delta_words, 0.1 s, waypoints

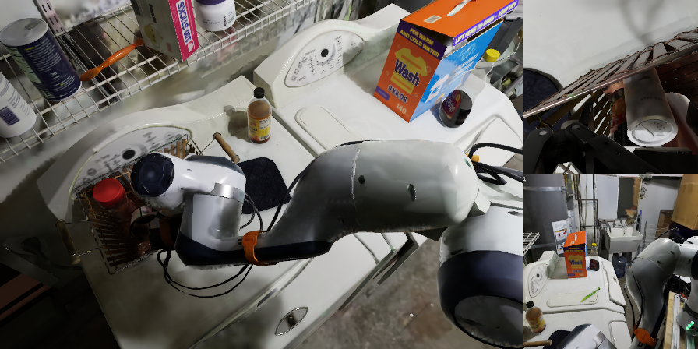R -176 734 380, -3 95 32, -99 2 -13, 82. Camera 813, -1 84 55, 100 1 0

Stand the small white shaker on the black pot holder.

R left 9 down 3 away 5 tipaway 1 tipleft 1 close 1
